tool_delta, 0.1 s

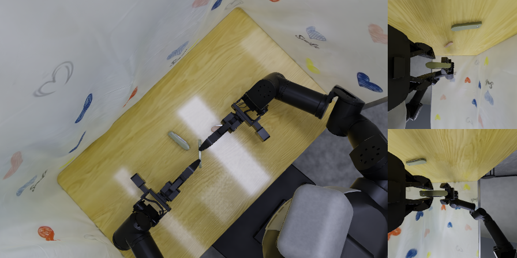R 28 1270 76, -75 -2 -66, 1 -100 1, 23. L 14 1269 29, 69 1 72, 1 -100 1, 46. Camera 1412, 0 99 11, 100 0 0

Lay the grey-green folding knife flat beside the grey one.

R500500500500500500479 L501501507499501500501
